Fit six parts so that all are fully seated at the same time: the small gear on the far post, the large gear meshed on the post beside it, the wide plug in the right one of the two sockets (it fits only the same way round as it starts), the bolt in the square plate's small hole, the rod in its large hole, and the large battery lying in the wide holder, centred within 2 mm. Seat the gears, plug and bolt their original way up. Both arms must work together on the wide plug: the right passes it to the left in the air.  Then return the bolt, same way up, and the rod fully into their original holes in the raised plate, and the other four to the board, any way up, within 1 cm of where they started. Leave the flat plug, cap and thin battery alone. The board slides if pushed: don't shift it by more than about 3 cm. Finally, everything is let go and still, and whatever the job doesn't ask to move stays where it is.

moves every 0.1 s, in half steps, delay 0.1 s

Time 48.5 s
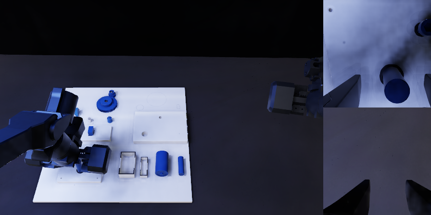C550 R579625362513571569598500481027 L447667346504596527599500486048

hold
L500476498
L500454496
L534448499496498500500
L568456501490494499500
L604474506488492499500
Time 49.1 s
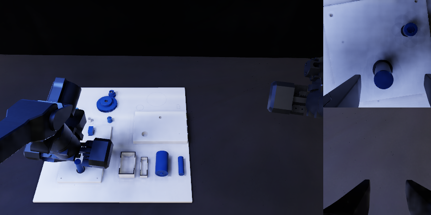C550 R579625362513571569598500481027 L454659346503597524599500487048

L622488510484490501500
L630496510482490501500
L630494510482488499500
L624498510482490499500
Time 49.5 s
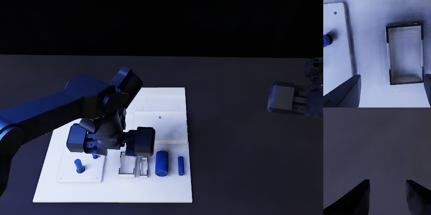C550 R579625362513571569598500481027 L478657348501599513600500494048

L622500510482490501500
L592504507488492501500
L562506505494496500500
L528506502
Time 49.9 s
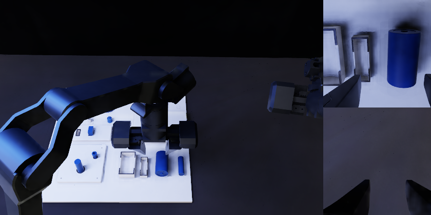C550 R579625362513571569598500481027 L496658349500600504600500499048

L510502501
hold
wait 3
L500514498
L502530498
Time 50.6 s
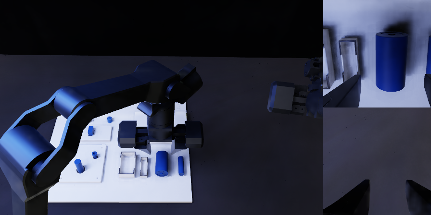C550 R579625362513571569598500481027 L499659349500600504600500499048

L502544496498502500500
L504548496498504500500
L500540498
L500530502
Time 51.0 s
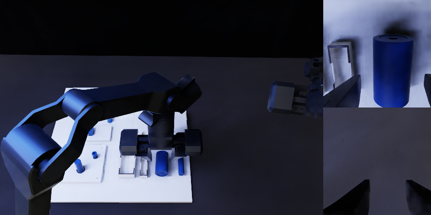C550 R579625362513571569598500481027 L499667349500600503600500498048

L500516500
L500506500
hold
hold
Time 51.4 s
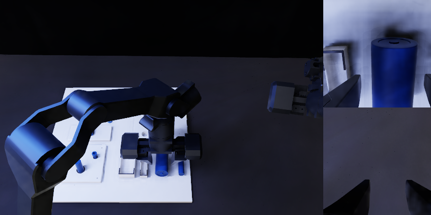C550 R579625362513571569598500481027 L499670349500600503600500498048

hold
L500500500502500500475
L500500500500500500475
L500500500500500500489
L500498500500500500494
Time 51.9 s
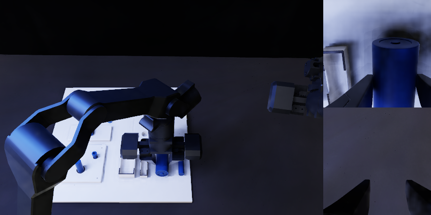C550 R579625362513571569598500481027 L499670349500600503600500498029

L500500498500500500494
L500500500500500500494
L500500498500500500504
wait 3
L498482500
L496464500
L466458495
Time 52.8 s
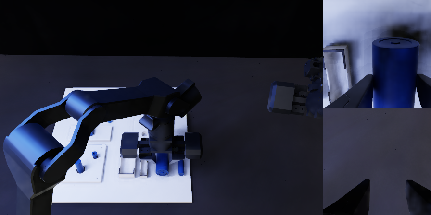C550 R579625362513571569598500481027 L499668349501600503600499498029

L433464489500498500500
L411486487
L409502485500498502500
L429510488
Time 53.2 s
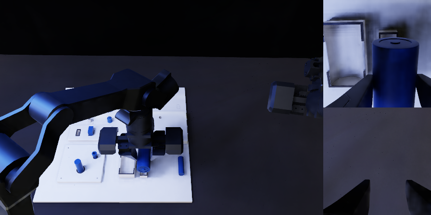C550 R579625362513571569598500481027 L485662347500600503600500499029

L452508492
L478504496
L494502500
hold
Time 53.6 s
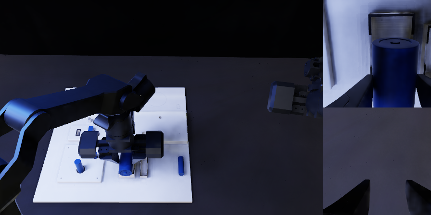C550 R579625362513571569598500481027 L477663346500600503600500500029

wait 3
L497502508
L499504516
L499506518
L499506516502498500500
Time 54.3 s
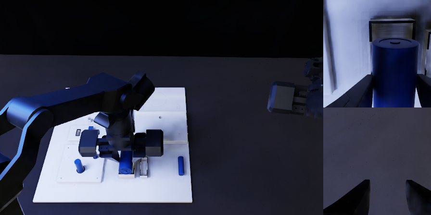C550 R579625362513571569598500481027 L477664347500600503600500500029

L499510512
L500514506
L500518502
L500520502
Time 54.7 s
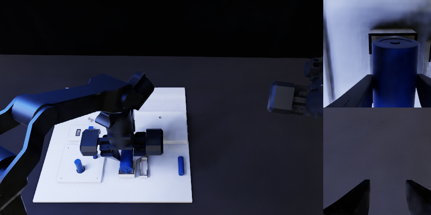C550 R579625362513571569598500481027 L477666349500600504600500500029

L500520502
L500518502
L500512500
L500504498
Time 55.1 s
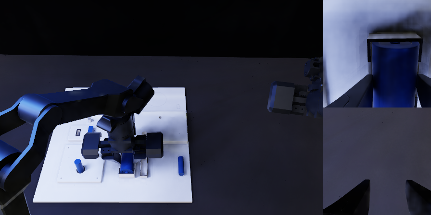C550 R579625362513571569598500481027 L477670349500600504600500501029

hold
hold
L500500500500500500517
L500500500500500500517
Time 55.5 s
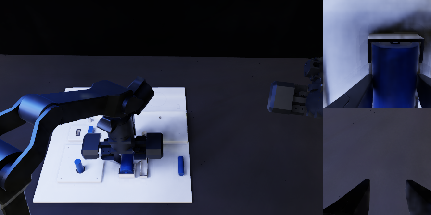C550 R579625362513571569598500481027 L477670349500600504600500500035

L500500500500500500511
hold
hold
hold
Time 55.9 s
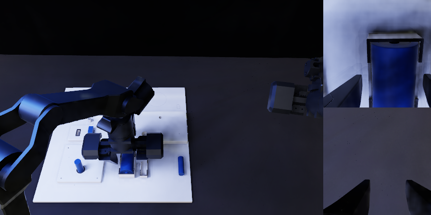C550 R579625362513571569598500481027 L477670349500600504600500500046

hold
L498476500
L498450498
L459436491510506499500
L415438481520512500500
L383466477528516500500
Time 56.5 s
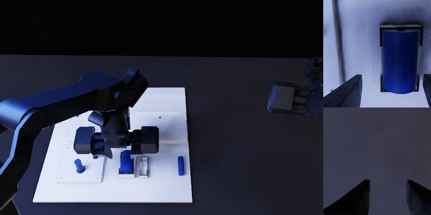C550 R579625362513571569598500481027 L472661348501600508600499498046

L376488474532518501500
L401502480526514500500
L431500487520510500500
L470500494510504499500
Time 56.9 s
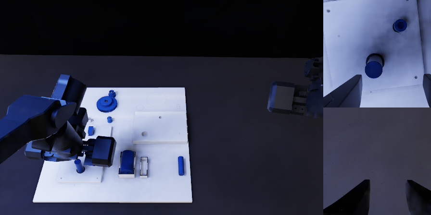C550 R579625362513571569598500481027 L450658344503596526599500487046

L490500497
hold
hold
hold
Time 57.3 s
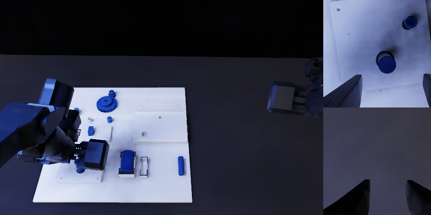C550 R579625362513571569598500481027 L448658343504596529599500486046

L497522508500500500485
L497544516500500500485
L497552516
L499542514500500500505
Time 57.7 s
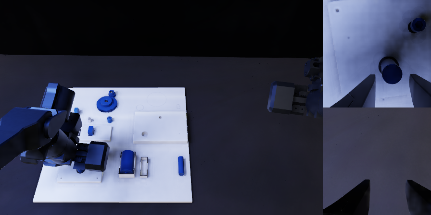C550 R579625362513571569598500481027 L447663345504596529599500487029

L500524506
L500508500
hold
hold
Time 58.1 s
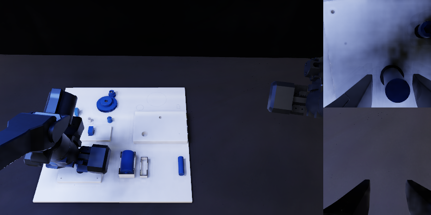C550 R579625362513571569598500481027 L447667347504596529599500487030

L500502500500500500478
L500502500500500500478
L500500500500500500490
L500500500500500500495
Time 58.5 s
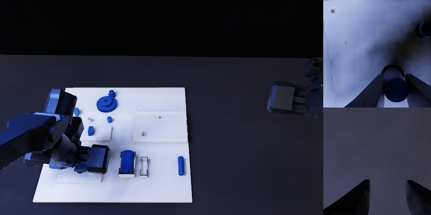C550 R579625362513571569598500481027 L447667346504596529599500487013

L500500500500500500495
L500500500500500500495
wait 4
L500480500
L500460500
L523448516498506500490
L546448530496512502490
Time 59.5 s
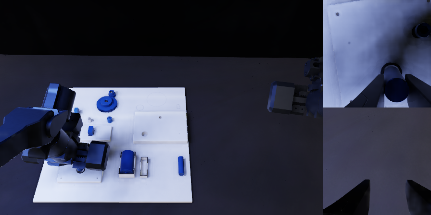C550 R579625362513571569598500481027 L448662347504596528599500486013

L576468548494520502490
L594488560492524503490
L601498566492526503490
L601498568492526501490
